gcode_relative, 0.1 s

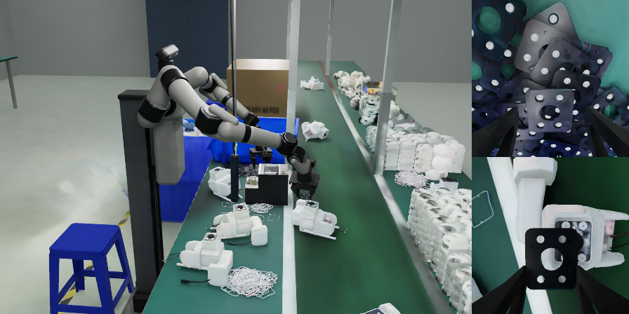R 544 -190 149, 7 31 -95, 97 -24 -1, 44. L 350 354 50, -3 -1 -100, -94 -35 3, 58. Camera 440 -1755 870, -9 93 -34, 99 10 0

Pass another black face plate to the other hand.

T1 G91 G1 X5.0 Y-1.0 Z-3.1 A0.0 B-0.2 C-0.2 S38.0
T2 G91 G1 X-0.5 Y0.6 Z-3.0 A0.0 B0.0 C0.0 S59.1
